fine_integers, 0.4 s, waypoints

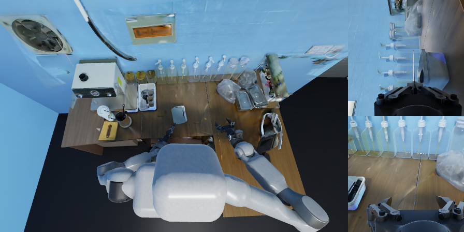R 416 -340 213, 79 21 -58, 25 -97 0, 89. L 428 -7 84, 87 -49 -4, -3 2 -100, 2. Camera 44 -6 1276, 35 1 -94, 1 -100 0
41608,-34033,21279,-26666,-3411,-13777,8940,42793,-742,8414,-9404,16150,-15507,231

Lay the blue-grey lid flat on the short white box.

41608,-34033,21279,-26666,-3411,-13777,8940,43603,-1532,8014,-9423,16124,-15537,0
